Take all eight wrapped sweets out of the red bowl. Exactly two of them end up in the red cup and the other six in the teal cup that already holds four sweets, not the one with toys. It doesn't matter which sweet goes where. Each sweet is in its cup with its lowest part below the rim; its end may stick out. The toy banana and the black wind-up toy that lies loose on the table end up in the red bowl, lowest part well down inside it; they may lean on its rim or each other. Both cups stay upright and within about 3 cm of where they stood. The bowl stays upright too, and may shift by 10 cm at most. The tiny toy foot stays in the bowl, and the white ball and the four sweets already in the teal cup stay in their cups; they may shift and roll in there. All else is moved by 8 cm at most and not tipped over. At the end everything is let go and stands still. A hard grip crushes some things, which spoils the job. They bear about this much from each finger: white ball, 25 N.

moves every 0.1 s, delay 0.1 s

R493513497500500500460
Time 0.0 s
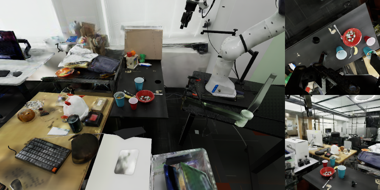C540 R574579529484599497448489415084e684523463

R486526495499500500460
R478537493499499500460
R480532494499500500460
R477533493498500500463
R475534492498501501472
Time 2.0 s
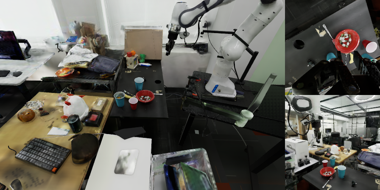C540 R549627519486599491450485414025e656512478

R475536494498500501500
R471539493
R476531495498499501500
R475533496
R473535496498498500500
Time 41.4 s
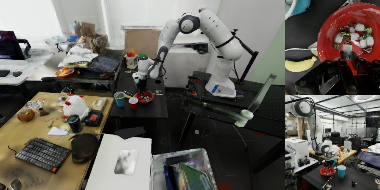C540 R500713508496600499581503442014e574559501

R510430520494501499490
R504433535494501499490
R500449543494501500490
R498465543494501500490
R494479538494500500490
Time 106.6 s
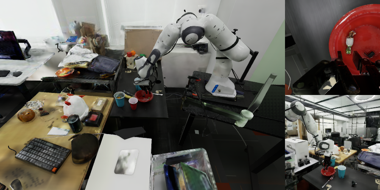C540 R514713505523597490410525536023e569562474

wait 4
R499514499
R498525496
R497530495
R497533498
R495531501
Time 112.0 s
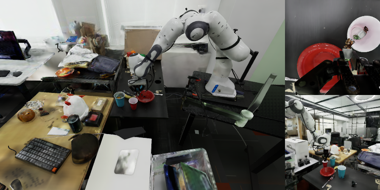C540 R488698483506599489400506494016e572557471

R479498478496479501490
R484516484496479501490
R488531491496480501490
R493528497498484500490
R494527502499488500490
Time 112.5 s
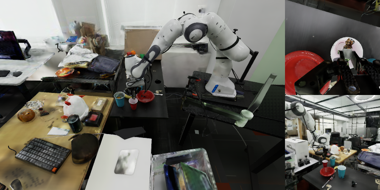C540 R482700475505599485403501475016e570560471

R495523503500491500490
R496519502500492501490
R497517502500493501490
R498514502501494500490
R498510502501494500490
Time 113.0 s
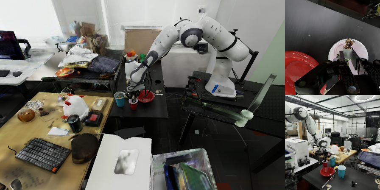C540 R482710475505598483405500469016e567568473

R498508502501494500490
R498507502500494500490
R498507502500495500490
R498507503500495500490
R498504503501495500490
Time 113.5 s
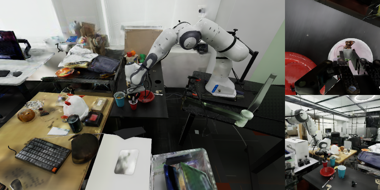C540 R482714475505598483405499467016e566571474

R499501502501495500490
R499498501501495500490
R499497501501495500490
R499496502501496500490
R500497502501496500490
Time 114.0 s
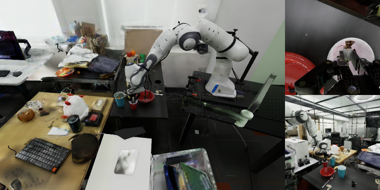C540 R481716475505598483406499467016e565573474

R500497502501496500490
R501498502
R501498501
R502498500
R502498500
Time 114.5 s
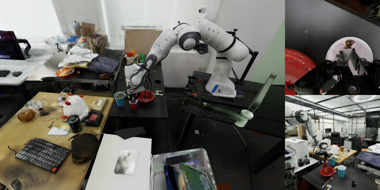C540 R481715476505599484407499463016e565573474

R502498499
R502498499
R502498499
R502498500
R502498500
R502498500
R502498500
R502498500
R502499499
R503499499
R503500500
R502500500
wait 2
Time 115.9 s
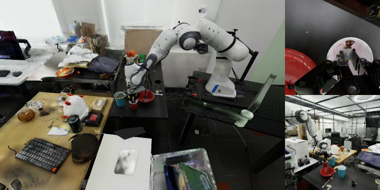C540 R481715475505599484407499463016e565572475

hold
hold
R500500500500500500514
R500500500500500500507
R500500500500500500507
hold
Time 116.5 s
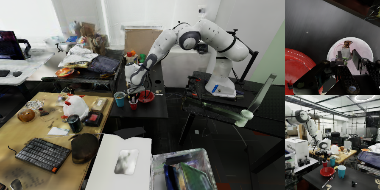C540 R481715475506599484407499463022e566571475

R500480501501498500500
R500461501502495500500
R497452506503488501500
R496449511505481502500
R494459521506477503500
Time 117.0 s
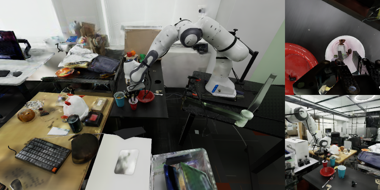C540 R480706476506599485410499457022e567567475

R492471528507475504500
R489484533507475504525
R487493536507474504525
R483499538506474505522
R478502539506474506513
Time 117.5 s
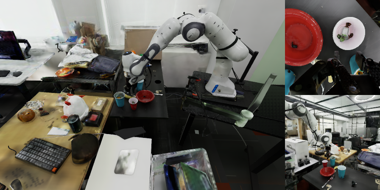C540 R477696486505600494428500431039e569560477

R473506539505474507505
R470511538505474508500
R468518536504473509500
R467525534504473510500
R472523523503481508500
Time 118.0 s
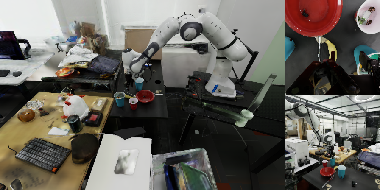C540 R472696502499600501457500410048e569563484

R474526518502483508500
R475527513502484508500
R476527512502483508500
R479523509501488507500
R481522507501490506500
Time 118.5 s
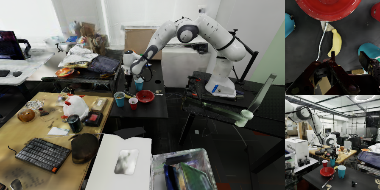C540 R469702508494600501475499403048e567568489

R482520505501491506500
R482519503501491506500
R483519502501492506500
R484519503501492506500
R485519503501493506500
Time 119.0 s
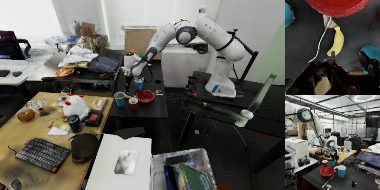C540 R468706509491600500484499401048e567572491

R485519503501493506500
R485517503501494505500
R486514503501496505500
R486511502501498504500
R486509502501499504500
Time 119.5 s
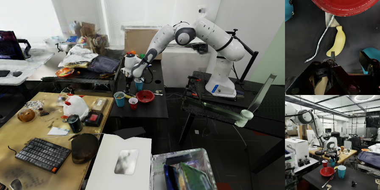C540 R467709510489599500491499400048e566574493

R486508501501499504500
R487508501501499504500
R489509501501499503500
R493507501
R495504501
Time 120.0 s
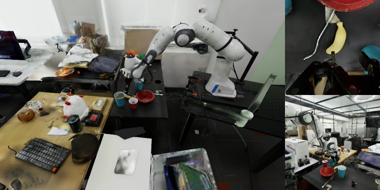C540 R465711510487599500491499400048e566576493

R497501500
R499498500
R501497500
R502498500
R503498499
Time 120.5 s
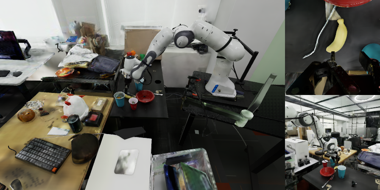C540 R463712510486599500492499400048e565578493

R503498499
R503498499
R503498499
R503498499
R503498499
R503499499
R503499499
R503499499
R502498500
R502498500
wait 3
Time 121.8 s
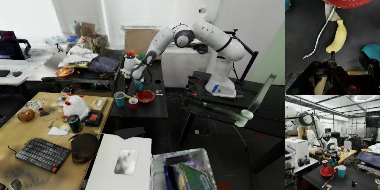C540 R464711510486599500492499400048e565578493

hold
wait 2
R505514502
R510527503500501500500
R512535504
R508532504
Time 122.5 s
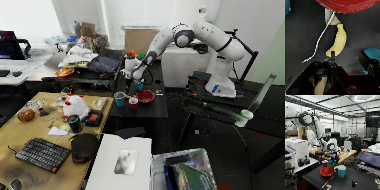C540 R467714510488599500492499400048e565578493

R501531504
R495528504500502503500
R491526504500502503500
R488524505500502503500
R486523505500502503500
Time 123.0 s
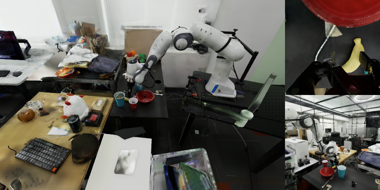C540 R470722510489599500491499400048e565583493

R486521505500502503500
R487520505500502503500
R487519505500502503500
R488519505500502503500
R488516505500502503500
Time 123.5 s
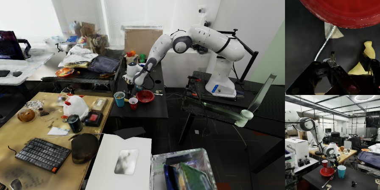C540 R470727510488599501492500400048e564587493

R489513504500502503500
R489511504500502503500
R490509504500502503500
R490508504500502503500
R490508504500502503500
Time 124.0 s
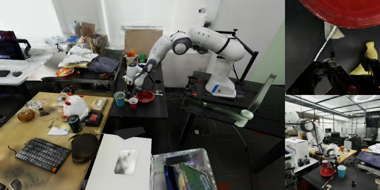C540 R469729510488599501492500400048e564590493

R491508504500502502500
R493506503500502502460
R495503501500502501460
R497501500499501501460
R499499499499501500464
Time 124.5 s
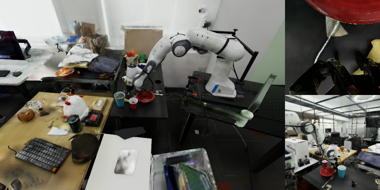C540 R467731511486599501490500400031e564593493

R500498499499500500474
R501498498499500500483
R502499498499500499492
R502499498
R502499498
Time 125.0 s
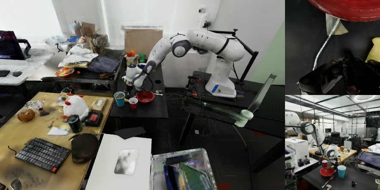C540 R466731511485599501490500401000e564594493

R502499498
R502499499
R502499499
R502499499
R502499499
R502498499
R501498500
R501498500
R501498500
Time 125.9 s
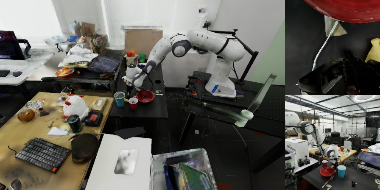C540 R467731511486599500490499401000e564594494

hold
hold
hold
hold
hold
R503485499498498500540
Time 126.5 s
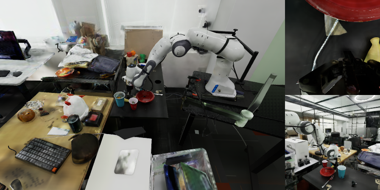C540 R466731511486599500489499401000e564592494

R505471499496496500540
R507460492491491499540
R509455486486488497532
R509464483487488497523
R507477483489490497514
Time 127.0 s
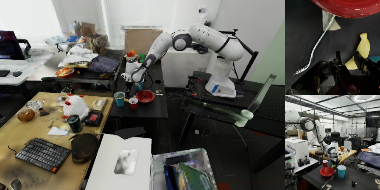C540 R467719508488599488498488401037e566586498

R506490485492492498506
R505498485494494499500
R503501487496495499500
R502501489496496499500
R501500491496496499500
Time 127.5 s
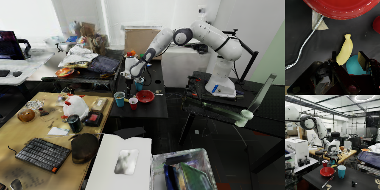C540 R469716502492598479506480402043e567582502

R499500494496496500500
R498500498498498500500
R496501502
R496501503
R496502503
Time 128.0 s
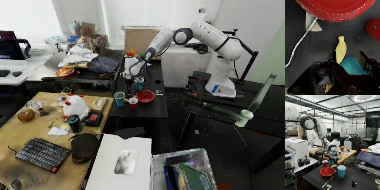C540 R469715500494597476508477403043e567582503

R496502503
R496502503
R496502503
R497503503
R498504502
R498504501
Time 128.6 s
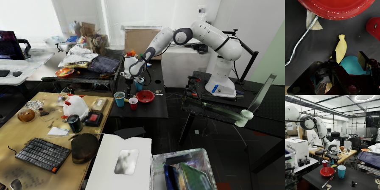C540 R469715500494597476508477403043e567582503

R499504501
R499503500
hold
hold
hold
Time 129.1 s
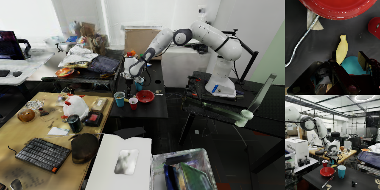C540 R468716501494597476508477403043e567584503

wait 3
R499511497500501501500
R499520495500503502500
R498526494500504502500
R496523496500504503500
R495521497501503503500
R493517498501502502500
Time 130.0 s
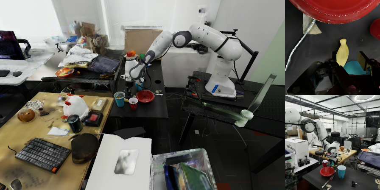C540 R469723499493597475507476403043e567587503

R493514498
R492513498
R493512498
R494512499
R495512499
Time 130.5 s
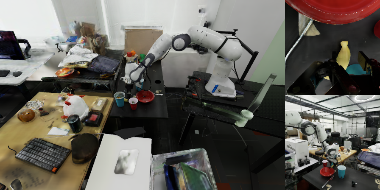C540 R468727497492597475507476403043e566592502

R495512500
R495509501
R495506501
R496503502
R497502502
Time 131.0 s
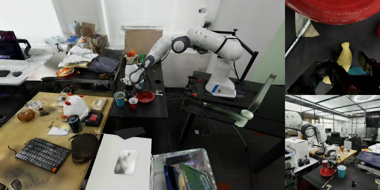C540 R468729497492597475507476403043e566595501

R497501502
R498502502
R498502502501502501460
R499502501501502501460
R500501501501502500460
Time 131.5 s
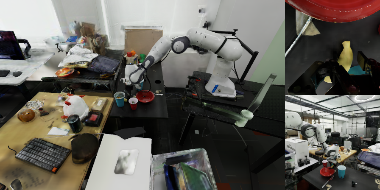C540 R467730497491597476506476403031e566595501

R500500500500501500469
R501500500500500500474
R501500500500500500475
R501500500500500500475
R501500500500500500475
R504487505
R508474509
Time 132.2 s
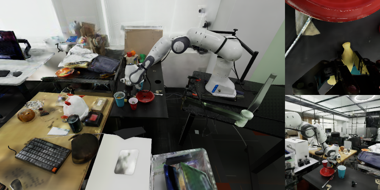C540 R467730497490597476505476403025e566594501

R515454516503500499490
R524435522505500497490
R538426523507499495490
R538440515505499495490
R550444513506499494490
